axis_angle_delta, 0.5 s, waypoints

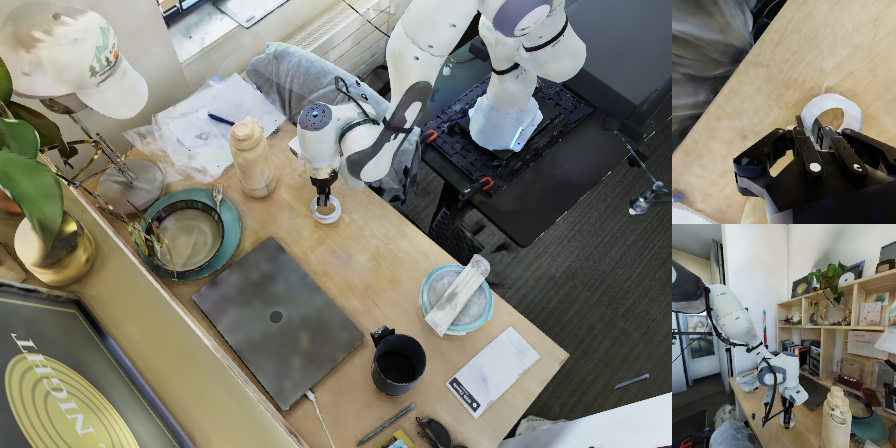R 511 -141 34, -4 1 -100, 71 70 -2, 14. Camera 930 389 1219, -29 -34 -89, -75 67 -1

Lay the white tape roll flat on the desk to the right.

position: 1.3 -0.6 -1.9; rotation: -0.33 -0.92 -0.21 2.2; gripper: 0.0
